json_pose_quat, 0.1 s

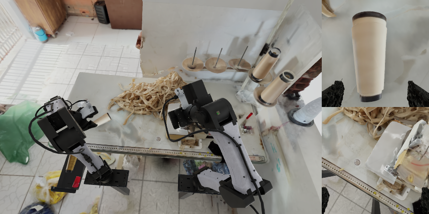R 210 -103 316, 43 25 -87, 50 -87 0, 94. L 273 357 60, 28 -46 -84, -82 -57 3, 67. Camera -138 -25 926, 53 1 -85, 7 -100 3
{"right": {"position": [0.210, -0.103, 0.316], "rotation": [0.067, -0.933, -0.248, -0.251], "gripper": 0.094}, "left": {"position": [0.273, 0.357, 0.060], "rotation": [0.144, 0.852, -0.442, 0.241], "gripper": 0.067}}

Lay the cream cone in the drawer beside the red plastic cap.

{"left": {"position": [0.290, 0.351, 0.026], "rotation": [0.125, 0.860, -0.427, 0.249], "gripper": 0.068}}
